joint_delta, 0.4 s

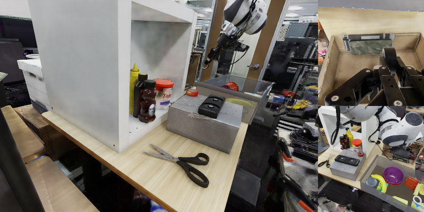R joints -43 9 9 -123 34 154 -56, 562 -342 211, 50 -1 -86, 7 100 3, 18. Camera 310 588 313, 46 -79 -40, -84 -54 10

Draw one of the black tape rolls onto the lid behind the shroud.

R532421499424404465649482
